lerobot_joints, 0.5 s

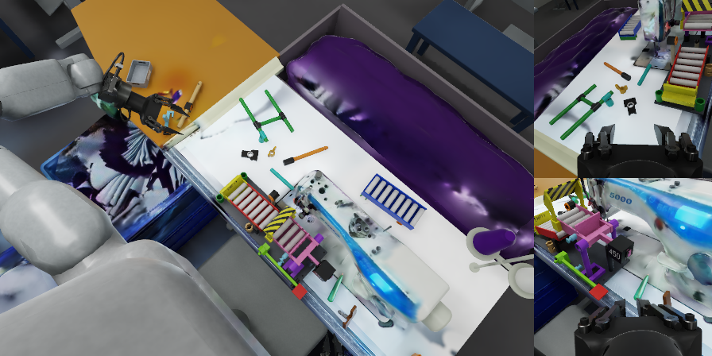R joints -14 -8 -98 132 37 15 20, 204 -196 124, 55 51 -66, 68 -74 0, 18. L joints -19 12 90 -81 -43 -35 46, 305 504 168, 48 -60 -64, -86 -46 -21, 58. Camera 137 -34 1086, 24 25 -94, 73 -69 0
{"right_j1.pos": -14.0, "right_j2.pos": -7.9, "right_j3.pos": -98.2, "right_j4.pos": 131.8, "right_j5.pos": 36.9, "right_j6.pos": 14.5, "right_j7.pos": 19.7, "right_grip.pos": 20, "left_j1.pos": -19.1, "left_j2.pos": 12.3, "left_j3.pos": 89.9, "left_j4.pos": -81.1, "left_j5.pos": -43.2, "left_j6.pos": -34.8, "left_j7.pos": 46.0, "left_grip.pos": 65}

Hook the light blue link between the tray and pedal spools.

{"right_j1.pos": -14.0, "right_j2.pos": -7.9, "right_j3.pos": -98.2, "right_j4.pos": 131.8, "right_j5.pos": 36.9, "right_j6.pos": 14.5, "right_j7.pos": 19.7, "right_grip.pos": 21, "left_j1.pos": -1.1, "left_j2.pos": -5.6, "left_j3.pos": 95.9, "left_j4.pos": -46.5, "left_j5.pos": -74.6, "left_j6.pos": -46.4, "left_j7.pos": 57.8, "left_grip.pos": 66}
